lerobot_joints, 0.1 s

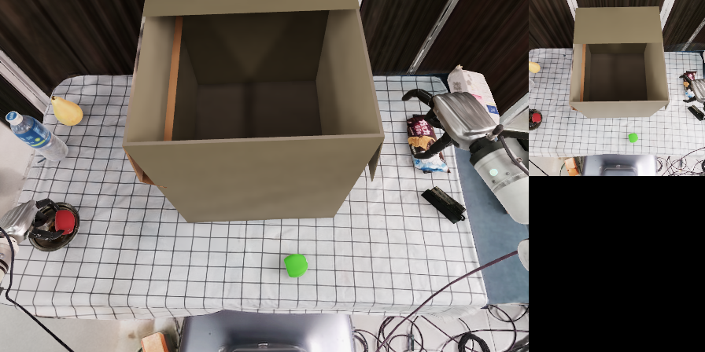R joints 49 -51 7 -78 -76 44 24, 553 -327 308, 23 57 -79, 90 19 40, 105, tips -18 63 141, -24 158 141, -27 81 82, -41 81 70, -57 80 61. L joints -32 -80 10 -44 68 40 -43, 447 505 59, 17 -42 -89, 93 36 1, 45, tips -16 86 124, -5 123 148, 9 80 89, 27 80 84, 43 78 76. Camera 207 -32 882, 40 1 -92, -2 -100 -2
{"right_j1.pos": 49.3, "right_j2.pos": -51.2, "right_j3.pos": 7.3, "right_j4.pos": -78.2, "right_j5.pos": -75.9, "right_j6.pos": 44.1, "right_j7.pos": 23.5, "right_grip.pos": 99, "right_thumb_x.pos": -18.0, "right_thumb_y.pos": 62.8, "right_thumb_z.pos": 140.8, "right_index_x.pos": -23.5, "right_index_y.pos": 158.1, "right_index_z.pos": 140.6, "right_middle_x.pos": -26.8, "right_middle_y.pos": 80.9, "right_middle_z.pos": 81.6, "right_ring_x.pos": -41.4, "right_ring_y.pos": 81.3, "right_ring_z.pos": 70.3, "right_little_x.pos": -56.6, "right_little_y.pos": 80.1, "right_little_z.pos": 60.7, "left_j1.pos": -31.8, "left_j2.pos": -80.3, "left_j3.pos": 10.4, "left_j4.pos": -43.8, "left_j5.pos": 68.2, "left_j6.pos": 40.0, "left_j7.pos": -42.6, "left_grip.pos": 43, "left_thumb_x.pos": -15.8, "left_thumb_y.pos": 86.0, "left_thumb_z.pos": 124.4, "left_index_x.pos": -4.7, "left_index_y.pos": 123.4, "left_index_z.pos": 147.7, "left_middle_x.pos": 9.5, "left_middle_y.pos": 80.4, "left_middle_z.pos": 89.4, "left_ring_x.pos": 26.7, "left_ring_y.pos": 80.5, "left_ring_z.pos": 83.7, "left_little_x.pos": 43.5, "left_little_y.pos": 77.5, "left_little_z.pos": 76.1}

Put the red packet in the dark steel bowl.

{"right_j1.pos": 49.3, "right_j2.pos": -51.2, "right_j3.pos": 7.3, "right_j4.pos": -78.2, "right_j5.pos": -75.9, "right_j6.pos": 44.1, "right_j7.pos": 23.5, "right_grip.pos": 100, "right_thumb_x.pos": -18.0, "right_thumb_y.pos": 62.8, "right_thumb_z.pos": 140.8, "right_index_x.pos": -23.5, "right_index_y.pos": 158.1, "right_index_z.pos": 140.6, "right_middle_x.pos": -26.8, "right_middle_y.pos": 80.9, "right_middle_z.pos": 81.6, "right_ring_x.pos": -41.4, "right_ring_y.pos": 81.3, "right_ring_z.pos": 70.3, "right_little_x.pos": -56.6, "right_little_y.pos": 80.1, "right_little_z.pos": 60.7, "left_j1.pos": -31.7, "left_j2.pos": -80.6, "left_j3.pos": 10.5, "left_j4.pos": -43.5, "left_j5.pos": 68.3, "left_j6.pos": 39.9, "left_j7.pos": -42.6, "left_grip.pos": 0, "left_thumb_x.pos": -15.8, "left_thumb_y.pos": 85.7, "left_thumb_z.pos": 124.8, "left_index_x.pos": -4.7, "left_index_y.pos": 123.5, "left_index_z.pos": 147.7, "left_middle_x.pos": 9.5, "left_middle_y.pos": 80.4, "left_middle_z.pos": 89.4, "left_ring_x.pos": 26.7, "left_ring_y.pos": 80.5, "left_ring_z.pos": 83.7, "left_little_x.pos": 43.5, "left_little_y.pos": 77.5, "left_little_z.pos": 76.1}
